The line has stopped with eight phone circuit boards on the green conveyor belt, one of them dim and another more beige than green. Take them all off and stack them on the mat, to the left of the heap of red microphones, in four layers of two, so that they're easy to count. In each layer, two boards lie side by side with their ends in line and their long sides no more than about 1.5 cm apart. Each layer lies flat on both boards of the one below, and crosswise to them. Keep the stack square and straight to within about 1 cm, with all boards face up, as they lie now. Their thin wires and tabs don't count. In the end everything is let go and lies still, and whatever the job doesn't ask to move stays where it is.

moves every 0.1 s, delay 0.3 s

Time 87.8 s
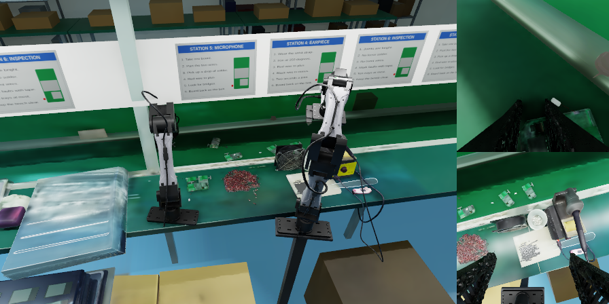C539 R594652481501589546600503491094 L411729546444573538556500583030

L545503509499510497500
L545504508498511496500
L541505506498510496500
L536505504498509496500
L529505502497507497500
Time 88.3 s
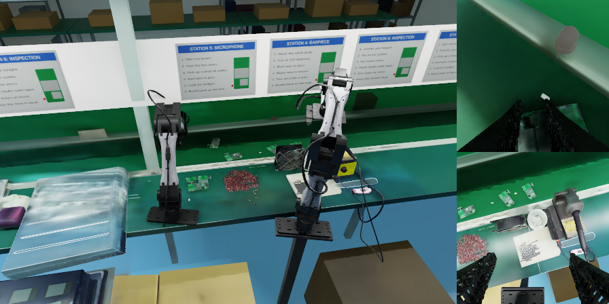C539 R594652481501589546600503491094 L423729549446572544563501578030

L524504501497506497500
L518505500497505497500
L513504499497504497500
L511505499497503497500
L511504499497503497500
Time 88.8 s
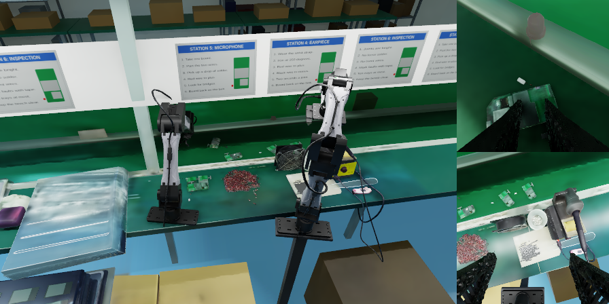C539 R594652481501589546600503491094 L431729551449572548569500573030

L511504499497503497500
L511505499497503497500
L511504499497503497500
L510504499497503498500
L509503499498502498500
L507503499498502498500
L504503499
L503503498
L502503498
